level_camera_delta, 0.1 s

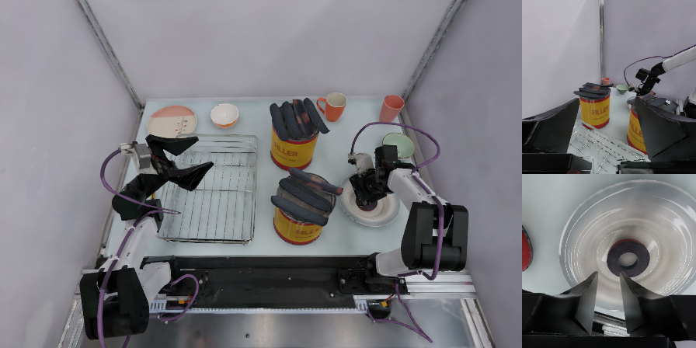R 326 896 433, -16 94 29, 91 2 42, 34. L -168 587 422, 79 -41 46, 50 -1 -87, 86. Camera 953, -2 86 52, 100 2 0

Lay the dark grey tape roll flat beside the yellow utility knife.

R503515509505501498499 L500500500500500500501
